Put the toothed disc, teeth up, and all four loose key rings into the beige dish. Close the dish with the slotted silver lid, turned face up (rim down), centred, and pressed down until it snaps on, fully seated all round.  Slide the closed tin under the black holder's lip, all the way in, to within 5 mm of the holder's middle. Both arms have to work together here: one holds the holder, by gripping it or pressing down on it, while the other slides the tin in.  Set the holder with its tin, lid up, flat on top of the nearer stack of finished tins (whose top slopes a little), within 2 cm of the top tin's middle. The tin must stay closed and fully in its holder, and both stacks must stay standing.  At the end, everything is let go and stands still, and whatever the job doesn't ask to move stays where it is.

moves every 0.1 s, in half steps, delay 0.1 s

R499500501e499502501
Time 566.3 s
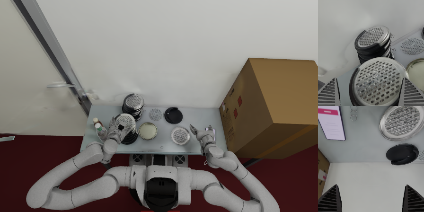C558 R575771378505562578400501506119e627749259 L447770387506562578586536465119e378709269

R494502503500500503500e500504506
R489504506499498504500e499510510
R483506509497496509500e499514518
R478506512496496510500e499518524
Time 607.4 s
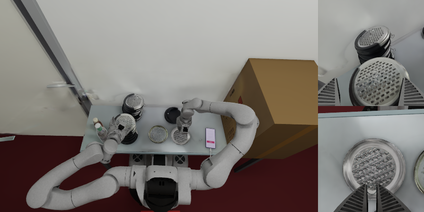C558 R547811385505600503400504506017e608687342 L447770387506562578586536465119e378709269

R342532466499496501500e383500568
R354536450496494502500e388508557
R372534443494494503500e399512542
R394532444494496503500e413514531
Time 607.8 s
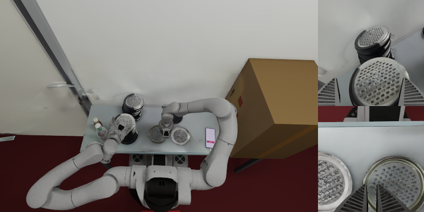C558 R517816378503600501400503503017e587686355 L447770387506562578586536465119e378709269

R421524453e434514520
R452516469e459510511
R478508485e482506505
R490504496
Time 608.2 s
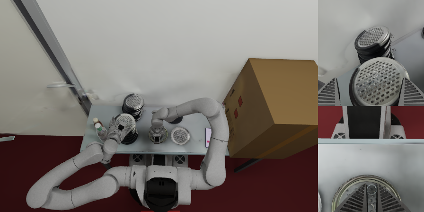C558 R504820370503600499400503502017e576688359 L447770387506562578586536465119e378709269

R493502499
R493500499
R492500500
R492500500
R496500499
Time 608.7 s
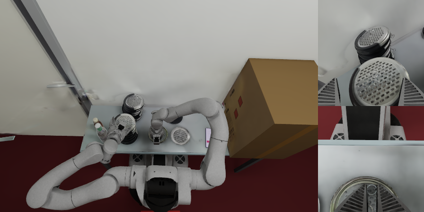C558 R503820370503600499400503502017e575688359 L447770387506562578586536465119e378709269

hold
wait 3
R509500511e506504500
R526500528e520504497
R535502533e523504497
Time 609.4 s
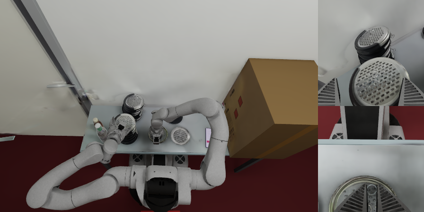C558 R504820371502600499400502502017e576688359 L447770387506562578586536465119e378709269

R522500518e513502498
R509500505
R506500503
R504500501
